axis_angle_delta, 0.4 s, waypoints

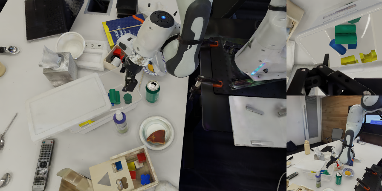R 529 119 162, 40 9 -91, -23 97 0, 88. Camera 410 547 894, 3 -45 -89, -100 -8 0

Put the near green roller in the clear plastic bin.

done
